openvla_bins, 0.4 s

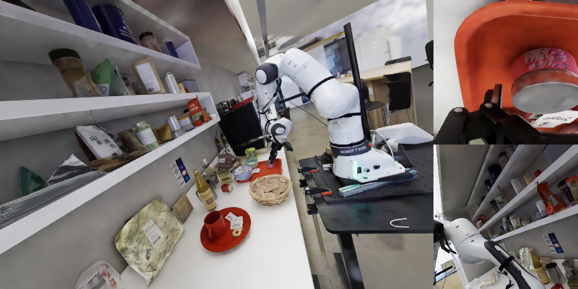R 413 134 1156, -23 90 36, -26 30 -92, 78. Camera 547, -36 -91 -20

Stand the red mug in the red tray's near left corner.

95 123 100 117 127 119 226
